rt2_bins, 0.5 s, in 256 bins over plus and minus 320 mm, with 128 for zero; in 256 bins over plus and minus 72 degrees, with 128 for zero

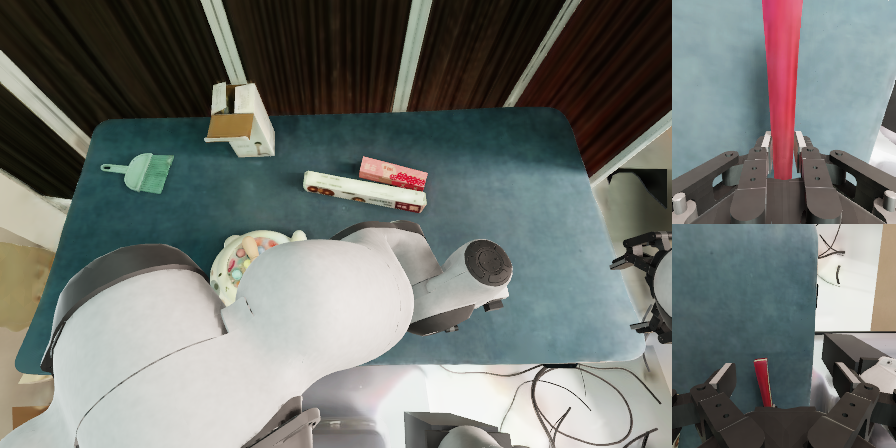R 280 -427 315, 0 0 -100, -100 -5 0, 85. L 308 -193 63, 1 0 -100, -98 -19 -1, 19. Camera 150 7 871, 40 3 -92, 2 -100 -2

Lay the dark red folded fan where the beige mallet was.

0 128 128 128 128 128 128 0 132 166 160 128 128 154 254
